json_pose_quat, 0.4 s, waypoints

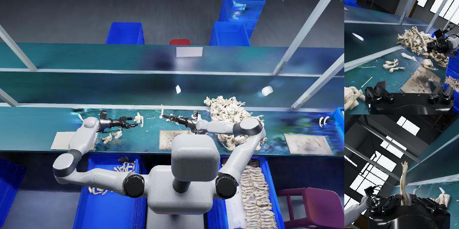R 510 111 213, 27 96 1, 54 -15 -83, 16. L 475 297 179, 29 -88 -38, -79 -44 43, 87. Camera -167 40 1332, 52 0 -85, 2 -100 1
{"right": {"position": [0.510, 0.111, 0.213], "rotation": [0.644, -0.696, -0.114, -0.298], "gripper": 0.016}, "left": {"position": [0.475, 0.297, 0.179], "rotation": [0.425, 0.768, -0.313, 0.363], "gripper": 0.087}}

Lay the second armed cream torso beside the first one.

{"right": {"position": [0.509, 0.111, 0.213], "rotation": [0.643, -0.696, -0.117, -0.296], "gripper": 0.000}, "left": {"position": [0.470, 0.383, 0.155], "rotation": [0.318, 0.751, -0.505, 0.281], "gripper": 0.088}}
